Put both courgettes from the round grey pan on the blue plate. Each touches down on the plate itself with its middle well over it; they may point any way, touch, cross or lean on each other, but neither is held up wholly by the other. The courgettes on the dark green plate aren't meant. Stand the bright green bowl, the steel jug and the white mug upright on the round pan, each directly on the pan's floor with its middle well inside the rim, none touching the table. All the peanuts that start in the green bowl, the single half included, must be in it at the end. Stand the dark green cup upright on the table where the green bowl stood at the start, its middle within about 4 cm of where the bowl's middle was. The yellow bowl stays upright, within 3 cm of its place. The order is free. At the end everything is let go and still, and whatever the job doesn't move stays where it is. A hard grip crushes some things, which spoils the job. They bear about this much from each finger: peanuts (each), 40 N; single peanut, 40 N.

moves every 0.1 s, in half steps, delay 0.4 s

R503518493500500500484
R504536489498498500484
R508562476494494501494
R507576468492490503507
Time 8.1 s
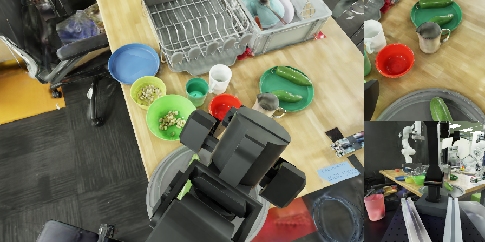C566 R529606289546565561580501439085

R509598454487482506500
R509610444481474507500
R510616440475468508500
R512620439471466509500
R510616452475470506500
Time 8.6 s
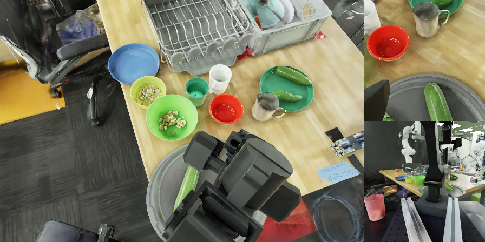C566 R531620283541568560582501443071

R510612464481476505500
R509594482486484502500
R507580493492490501500
R505558503496494501500
R503544508
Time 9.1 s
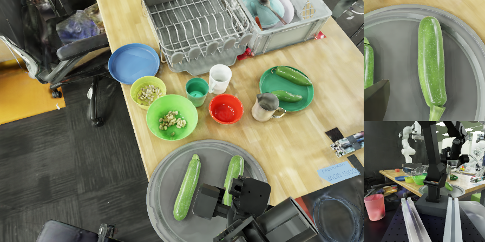C566 R532649269520582553594499466071

R503522506
R500508502
hold
hold
hold
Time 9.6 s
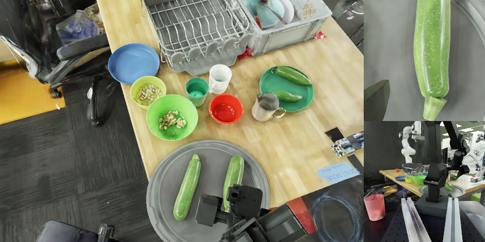C566 R533665268516585550596499473071

R501516508502500500500
R503530518504500499500
R503548530508502499500
R506556536510504498500
R506556536508502499500
R506552536506502499500
R505542532
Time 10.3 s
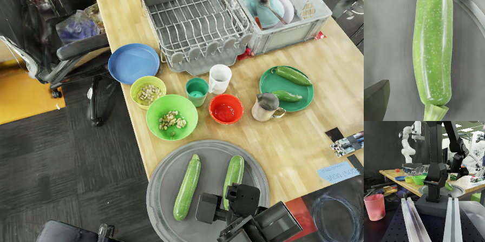C566 R533669270516584552596499472070

R506536525
R505526519
R505520515
R501510508
R501504504
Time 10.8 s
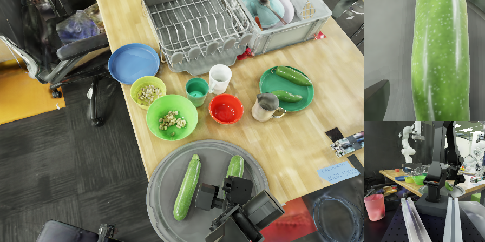C566 R534682279518581555595499470070

hold
hold
hold
hold
R500500500500500500495
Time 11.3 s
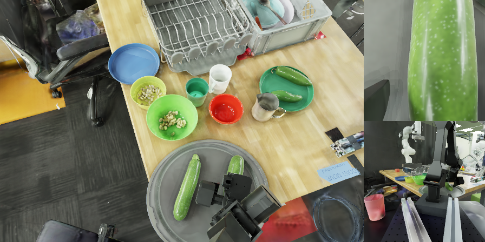C566 R535685281518581555595499470070

R500500500500500500495
R500500500500500500490
R500500500500500500490
R500500500500500500490
R500500500500500500490
R500498500500500500490
R500498500500500500490
R500500500500500500490
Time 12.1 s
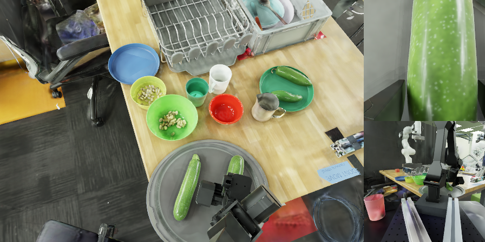C566 R535686281518581555595499470050

R500500500500498500495
R500500498500500500490
R500500500500500500495
R500500500500500500495
R498480502502498500490
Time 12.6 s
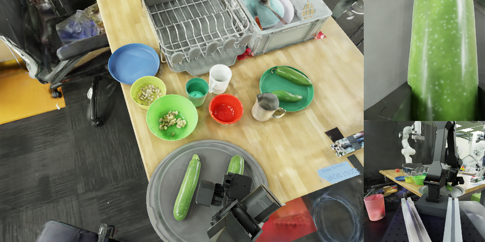C566 R535686281518581555595499470036

R496462503502496500495
R488438512504494499495
R477426522506492499495
R453424546508490499505
R432426566508488499500
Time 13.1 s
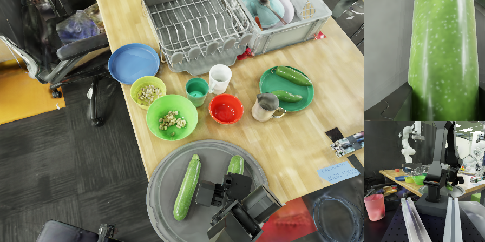C566 R535684281517581555596499471035

R411446586508488499500
R404464597508490501500
R399476600508490501500
R399478602510488500500
R397482600508488501500
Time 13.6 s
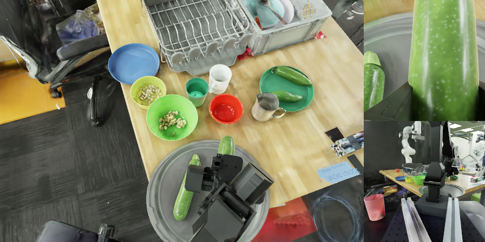C566 R524667292514578561598499479034

R399482602509490503500
R401482599508490501500
R399482600508490501500
R399480600508490501500
R399480600508488501500
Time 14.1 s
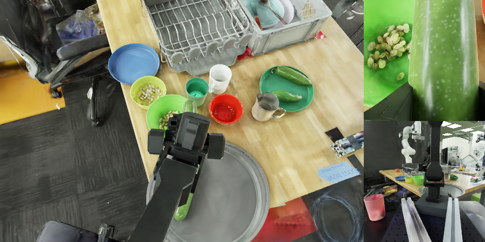C566 R499662316508574566599500489034

R399480600509488503500
R401482599507490503500
R405484603506490501500
R408490606508490501500
R424500606506492501500
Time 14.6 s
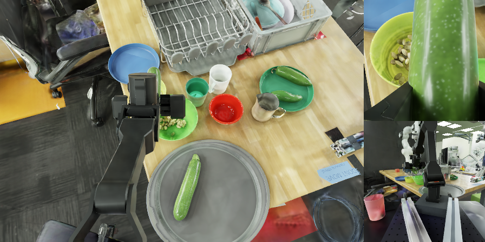C566 R473658342501570571600500499034

R436510606504494501500
R454514593
R468518578
R481518558
R487514545
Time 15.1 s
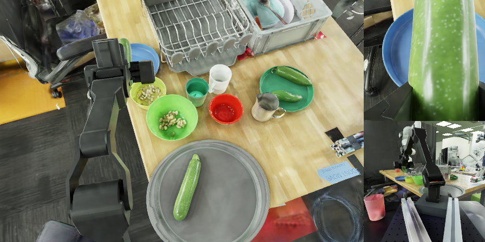C566 R451658368494566574600501508034

R496506523
R499498506
hold
hold
R500496502
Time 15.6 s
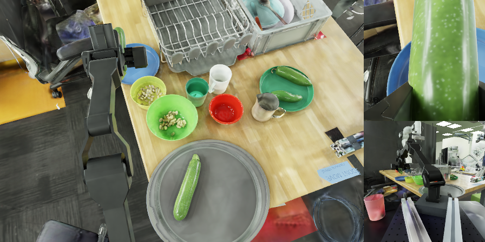C566 R445664383493567574600501508034

R500496502
R498496500
hold
hold
hold
hold
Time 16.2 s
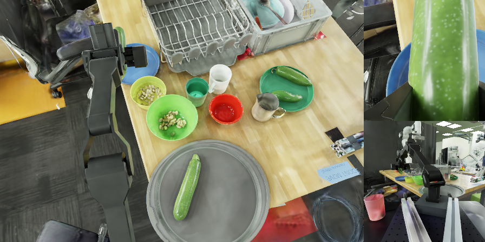C566 R445664384493566574600501508034

R498516502502500500509
R501532504500500500500
R500544502
R500550502496500499509
R498546502
R500540502
R501534504
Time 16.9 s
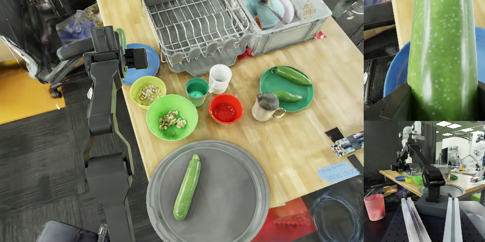C566 R445667384494566575600500508036

R499530504
R499522506
R497514507
R499508504
R498504500
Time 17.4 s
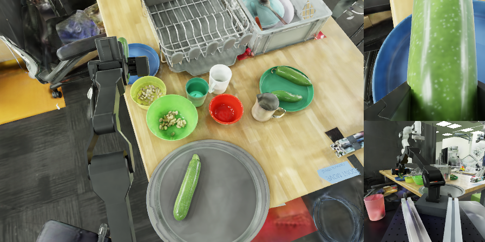C566 R445677384494567574600500508037

R502504500
hold
R499498496498500500533
R501492494498500500533
R501488494498500500520
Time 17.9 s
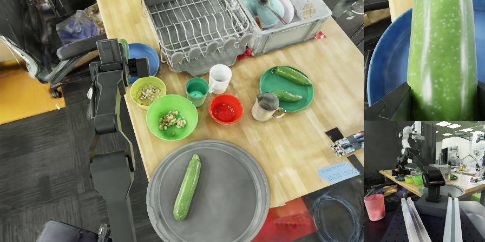C566 R445680385494567574600500508037

R501488494
R501490492
R503490491
R509470470
R516450451498502498500
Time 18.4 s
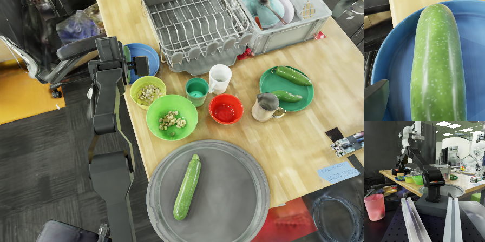C566 R445677385494567574600500508071

R529450418498506498500
R538460396498508500500
R546484383498512500500
R549496380496512501500
R553508376496512501500
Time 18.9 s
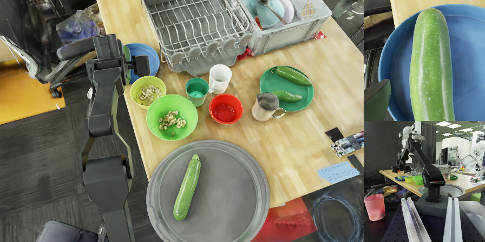C566 R447668378495568574600500507069

R551510376496512501500
R553510376498512500500
R551508378498512500500
R551508378496512501500
R551508376496512501500
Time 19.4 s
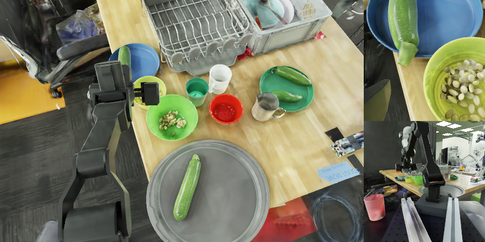C566 R459663349502569573600500497069

R553508376496512501500
R553510376496512501500
R553508376498514498500
R550508374496512499500
R553508376496512501500
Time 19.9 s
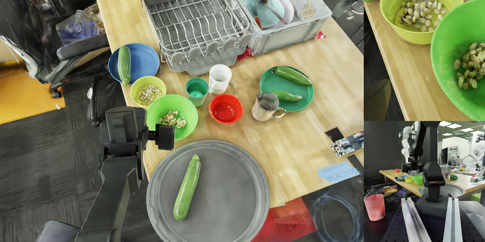C566 R472662318509570571599500487069

R554506375498512500500
R548508383496512499500
R547510391496512499500
R542514412496510499500
R537518427496510501500
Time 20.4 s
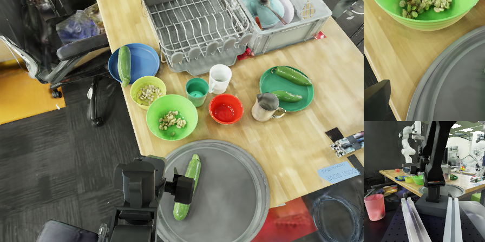C566 R486662287518570569597500475069

R528522461498512500500
R522528484498512500500
R510518498498506500500
R504506499
hold
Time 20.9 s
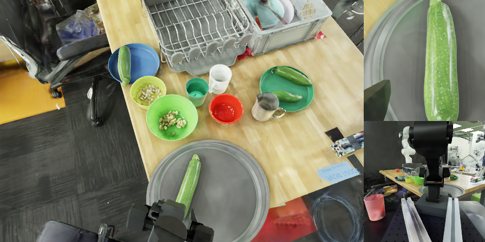C566 R497664265524571566594500466069

hold
hold
hold
hold
R500520512
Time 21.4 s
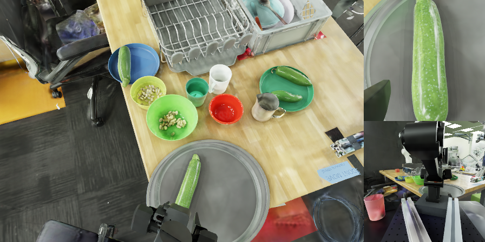C566 R499666264528571565592499461069

R502538524500498502500
R506556537500496500500
R511562545
R509556545502498500500
R510546539
R511532529
R508524521
R504512510
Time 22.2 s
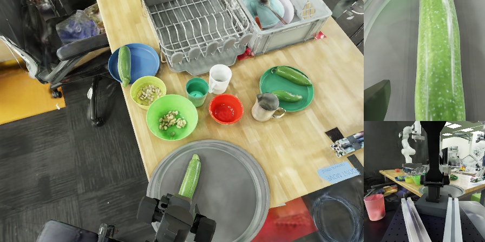C566 R500678271525573564593499464069

R501504504
R500502500
hold
hold
hold
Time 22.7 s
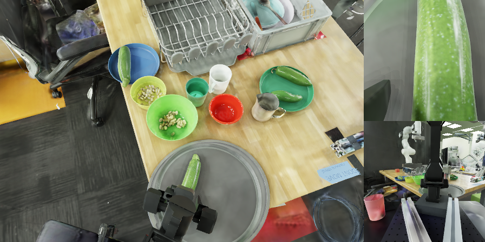C566 R502685277525572565593500464069

R500498500500500500495
R500500500500500500495
R500500500500500500490
R500500500500500500490
R500500500500500500495
R500500500500500500490
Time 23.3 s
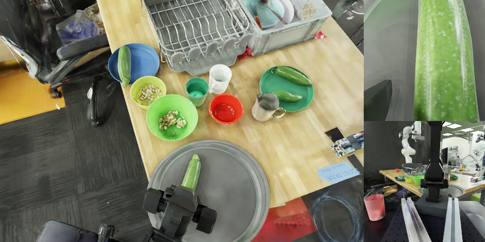C566 R502685277525572564593500464064

R500500500500500500490
R500500500500500500490
R500500500500500500490
R500500500500500500490
R500500500500500500490
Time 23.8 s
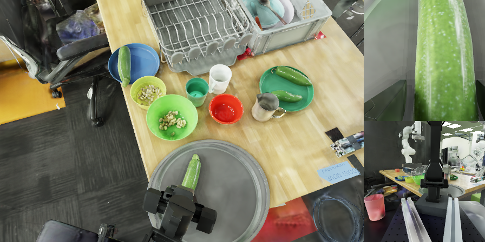C566 R502685277525572564593500464043

R500500500500500500490
R500500500500500500495
R500500500500500500490
R500500500500500500495
R500500500500500500495
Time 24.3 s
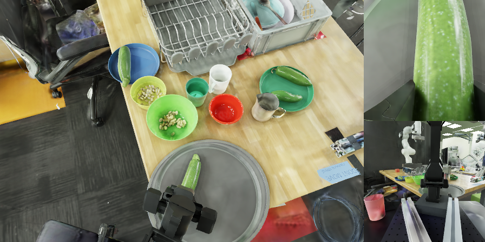C566 R502685277525572564593500464033

R500482500500498500495
R498464502502496500505
R496440513504494499500
R490428524506492499500
R478422550508490499500
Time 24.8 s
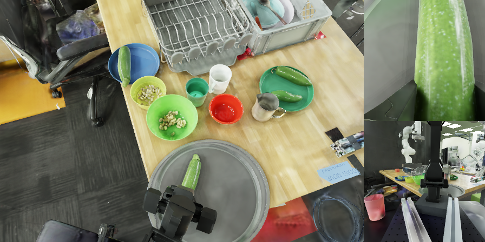C566 R502684277525572564593500464031

R467424572510486498500
R458438600512486498500
R454456613510486498500
R449468622510486498500
R451474624510486498500
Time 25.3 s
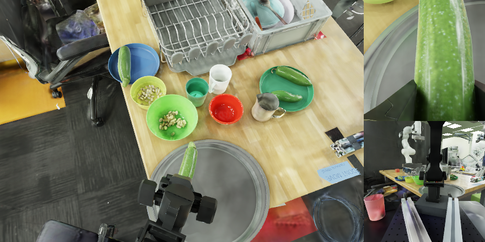C566 R498670284521570568596500471031

R449478624510486498500
R450476626510488500500
R452474626512488500500
R449474624512486500500
R449476624510486500500
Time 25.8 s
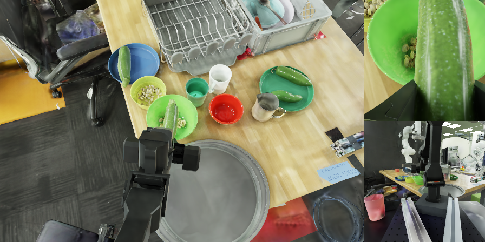C566 R486661313512564576599500484031

R451476622510486498500
R449476622510486498500
R449478622510486500500
R454486625508488501500
R456498625508488501500
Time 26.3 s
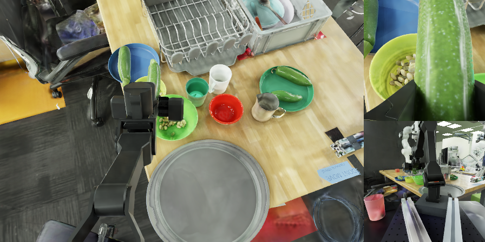C566 R474657344504558582600501494031

R464516615506490501500
R471526604506492501500
R479532584504496499500
R487536569
R492528548
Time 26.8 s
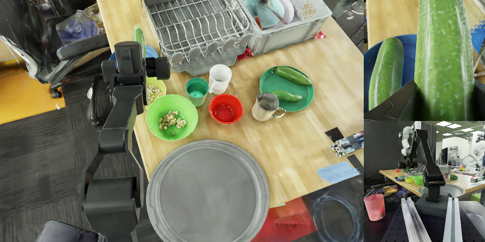C566 R462656375495552585600501505031

R494520535
R497510519
R501500508
R502496502
R500494502
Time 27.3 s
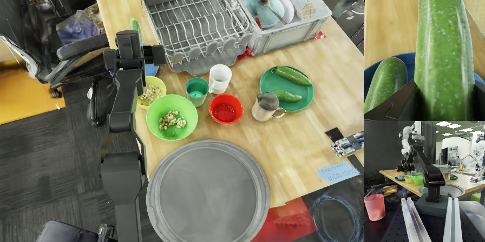C566 R458666392492551586600501508031

R500496500
R500496500
hold
R500496502
R500496502
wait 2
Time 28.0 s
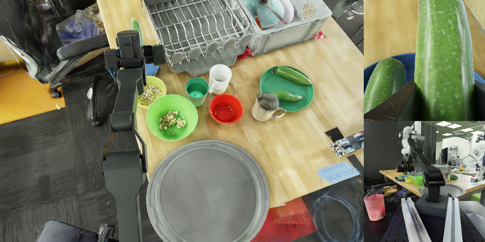C566 R458667394492551586600501508031

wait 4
R500514502
R501532504
R499544504
R501546504496500501500
R501538504
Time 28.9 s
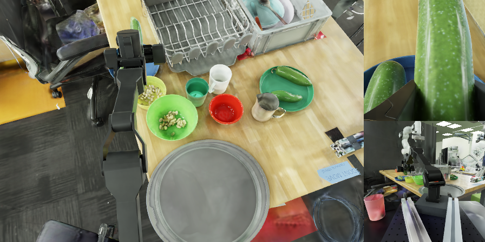C566 R458667394492551586600501508031

R501526506
R501522504
R500516502
R498508500
hold
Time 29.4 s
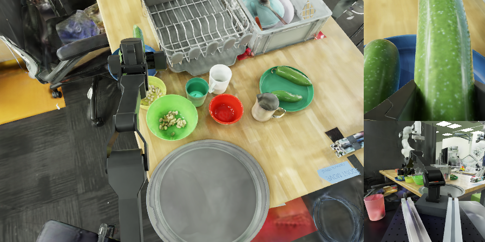C566 R458677394493552585600501508031

hold
hold
R500496498498500500522
R503490495498500500522
R501486494500500500512
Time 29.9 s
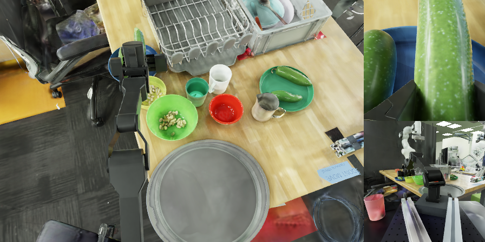C566 R458679395493552585600501508031

R503488491
R501492492
R501490492
R512468472496500503500
R522450450493502505500
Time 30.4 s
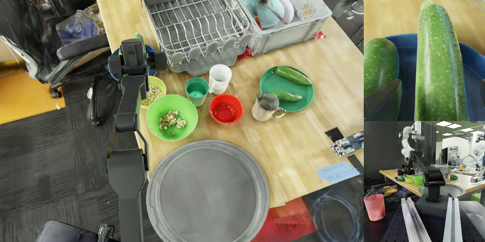C566 R458676394493552585600501508053

R540448424487504510500
R555456406484506515500
R568476394479508518500
R573490391479510518500
R573498389477510518500
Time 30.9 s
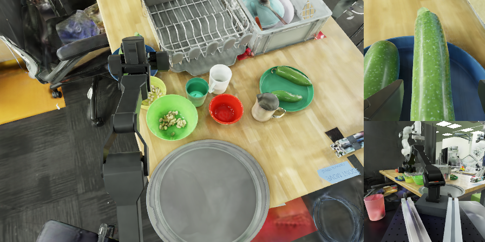C566 R462668387492554584600504507051

R575502388476510516500
R575500390476512516500
R577502390478512516500
R575502388478514516500
R575500388476514514500
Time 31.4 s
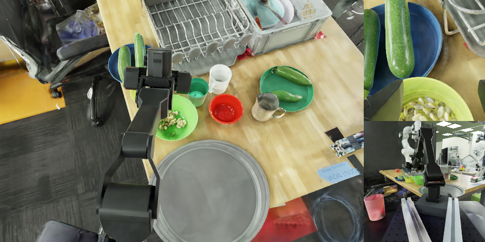C566 R479661361490566575598519496051

R570502397476514512500
R566504406478514512500
R554510422480516511500
R546516434480516511500
R528524463481514509500
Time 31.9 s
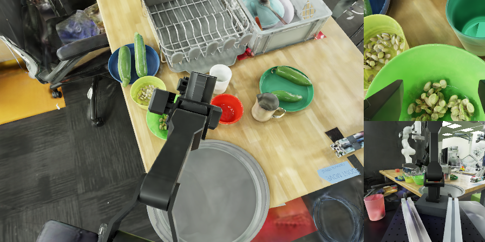C566 R499660334489578562593530479051

R516526485483512509500
R504518497490506504500
R502508498
hold
hold
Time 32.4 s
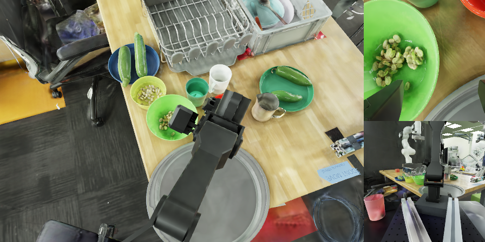C566 R510663318489586550587533463051

hold
R495518509500500502495
R491534518498500502495
R488546526498500500490
R485552531
R489548530500498500495
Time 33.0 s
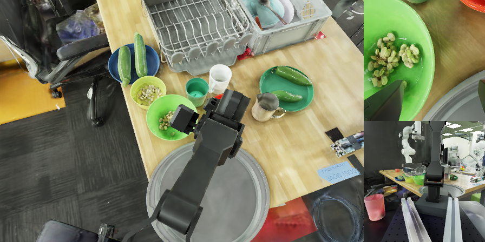C566 R511665318489587548586533460051

R492542524
R497530517
R496522513
R499510508
R501504504
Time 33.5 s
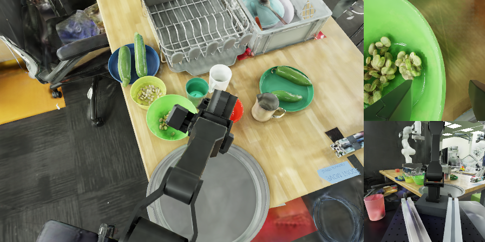C566 R508676324489587547586532461038

hold
hold
hold
R500500498500500500492
R500500498500500500492
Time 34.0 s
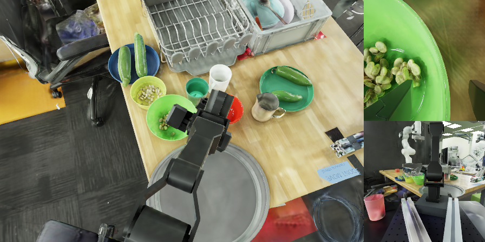C566 R507680327488587547586532462038

R500500500500500500485
R500500500500502500485
R500500500500500500485
R500500500500500500494
R500500500500500500493
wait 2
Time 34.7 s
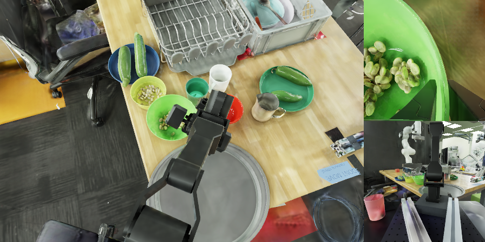C566 R507680327489587547586532461008

hold
R499492496
R499484492
R500480490
R500480490500502500498
R503468469500508500498
R506456448500512500498
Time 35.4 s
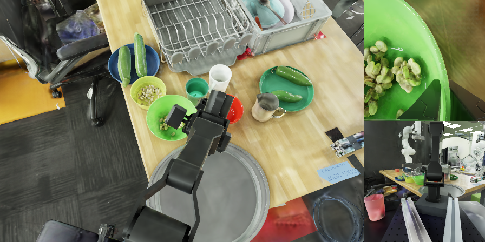C566 R507679326488587547586532461002

R511458419500518502498
R514466402500522502498
R516482388500526502498
R520488387500528500498
R518496388500530500498
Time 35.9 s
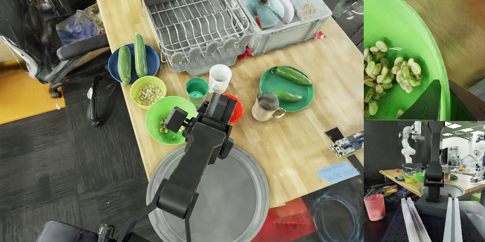C566 R508671318491587548584532456002

R521498391500530500498
R517508406500528500498
R515514420500526500498
R508522448500520500498
R507526470500516500498
